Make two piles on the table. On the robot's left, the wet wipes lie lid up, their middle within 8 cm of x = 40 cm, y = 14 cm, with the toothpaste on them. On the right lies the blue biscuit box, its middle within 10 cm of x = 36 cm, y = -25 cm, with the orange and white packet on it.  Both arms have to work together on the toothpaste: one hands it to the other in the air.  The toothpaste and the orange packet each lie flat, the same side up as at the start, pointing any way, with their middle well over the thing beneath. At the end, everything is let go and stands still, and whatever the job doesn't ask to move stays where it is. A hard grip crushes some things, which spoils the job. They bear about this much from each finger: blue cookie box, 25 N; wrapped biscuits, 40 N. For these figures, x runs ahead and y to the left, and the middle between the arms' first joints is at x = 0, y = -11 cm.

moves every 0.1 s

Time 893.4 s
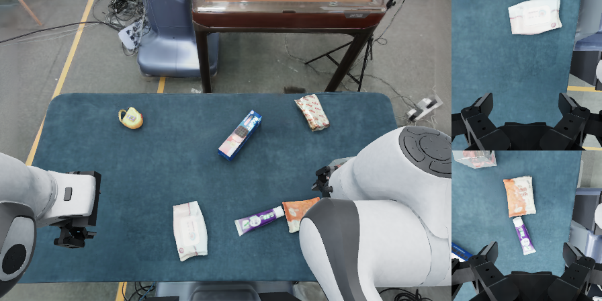C567 R554645275498600498503498400085e557560158 L427644272502600503508503400085e433561152

R498514502500498503470 L511510500500499500485
R495528504499496506470 L521520500500499500485
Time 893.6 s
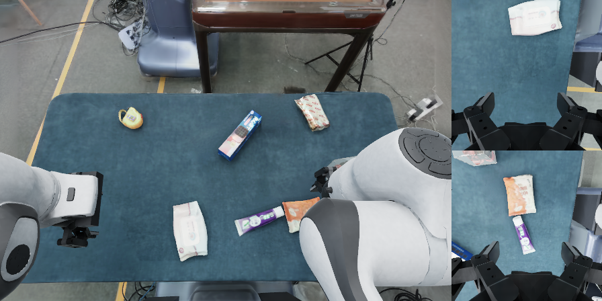C567 R554648275496600498505498400077e557560159 L429646272502600503509502400077e433561152

R494539507499495508474 L528527500500499500489
R494536508500495507483 L526525501500498500500
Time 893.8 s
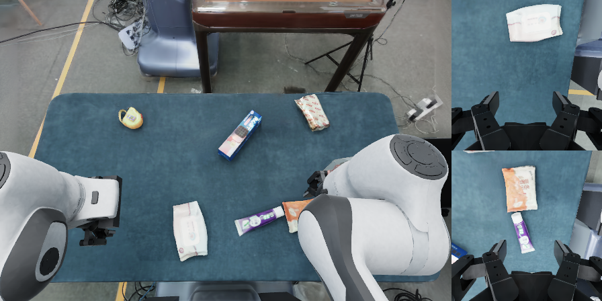C567 R553657276491600496509497400059e559558164 L435652272502600502509502400070e433560153

R493532507500495507492 L525522501
R493533505499495508500 L526523501500498501500
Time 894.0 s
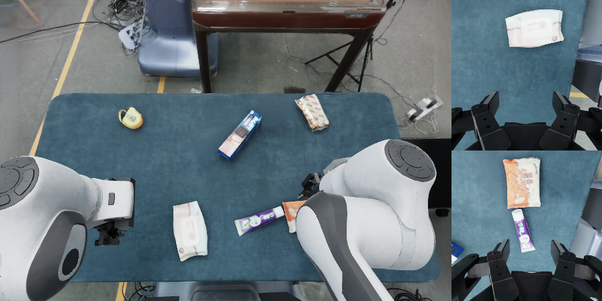C567 R551663277486599495513497401055e560556169 L440656272502600502511502401070e433559155

R494534507499495508500 L526525501
R495534508500495507500 L525525502500498500500
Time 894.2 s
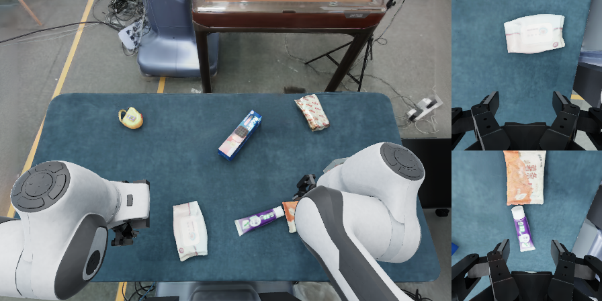C567 R550670278481598494517497401055e561555175 L445661272501600502512502401070e433558158

R493533507500495507500 L526524501
R493534506499495508500 L526523501500498500500
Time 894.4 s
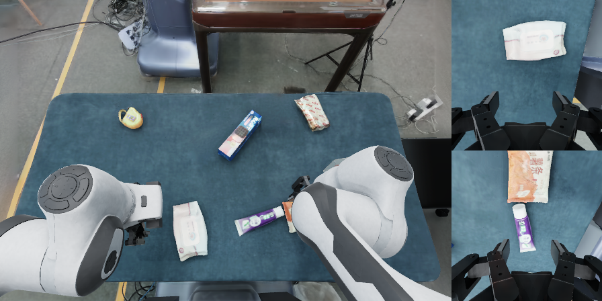C567 R549677279476597492521497402055e562553183 L451666272501600502513502401070e433557162

R494535507499496508500 L526523500
R495534508500496507500 L526524501499499500500
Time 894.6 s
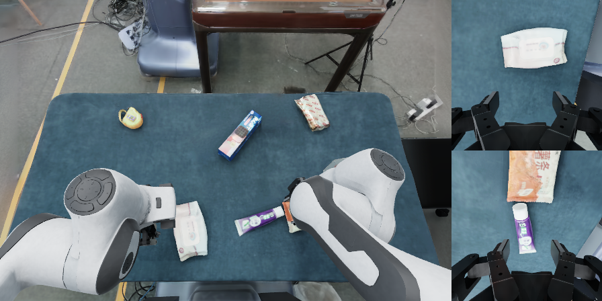C567 R548685280471595491524498403055e561553191 L456671272501600502514501401070e434556167

R493533507500495507500 L526525501499498500500
R493533507500495508500 L526524502
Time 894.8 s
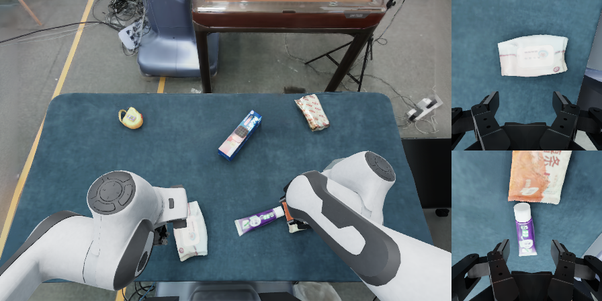C567 R546691281467594489528499404055e560553200 L461676273501600501515501401070e435554172

R494534508499495508500 L526523501500498500500
R495534508499495507500 L526523501
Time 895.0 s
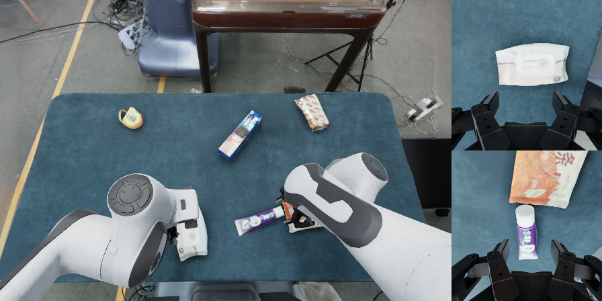C567 R545699282462592487531499405055e558555210 L466681273501600501516501401070e436553178

R497520506500497504500 L527524501500498500500
R498505504 L527524501
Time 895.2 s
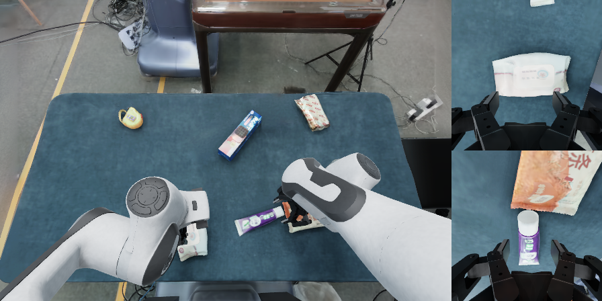C567 R545703283460591486533500406055e556556216 L472686273501600501518500402070e438553184

R499495501 L526523501500499501500
R499498499 L525523502500498501500
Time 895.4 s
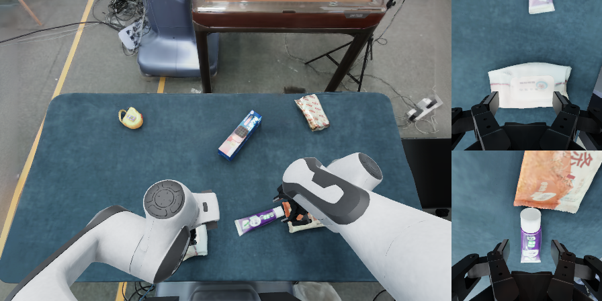C567 R544701283460591487533501406055e556556215 L477691273500600500519500402070e440553191

R501501498 L524522502
L519519502
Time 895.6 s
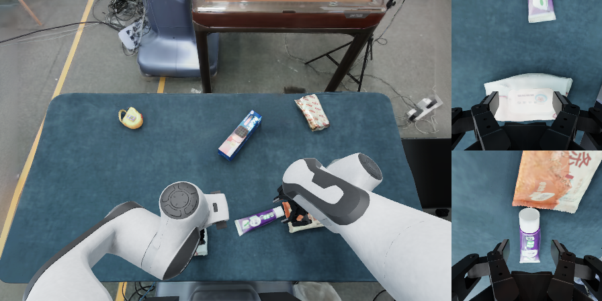C567 R544702283460591487533500406055e557556215 L482695273500600500519500402070e441554198

L515514501
L508507502500499500500
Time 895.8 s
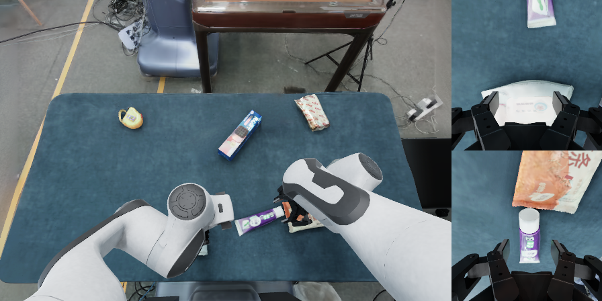C567 R544702283460591486533500406055e557556215 L484698273500600500520500402070e442554201

L507506501
L507507501
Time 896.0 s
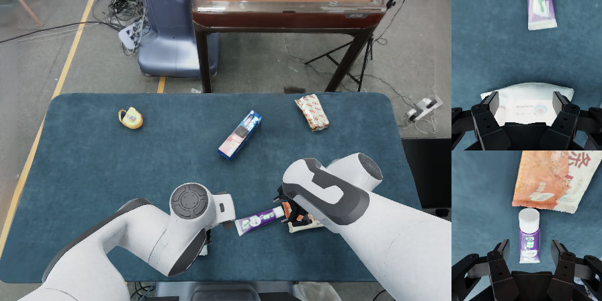C567 R544702283460591486533500406055e557556215 L485699273500600500520500402070e442555203

L510508500
L508507501
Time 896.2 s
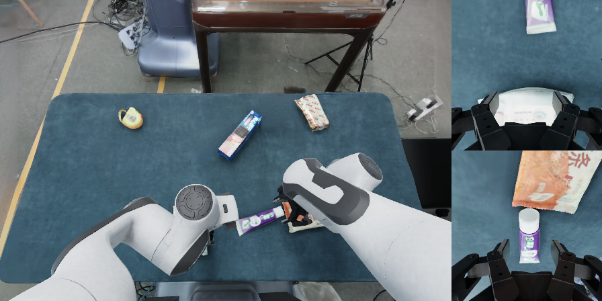C567 R544702283460591486533500406055e557556215 L487700273500600500520500402070e442555206

L506505502500499500500
L506505501
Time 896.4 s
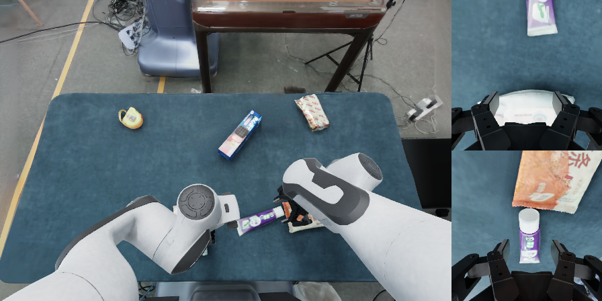C567 R544702283460591486533500406055e556556215 L488701273500600500521500402070e443556207

L507506500
L507505500
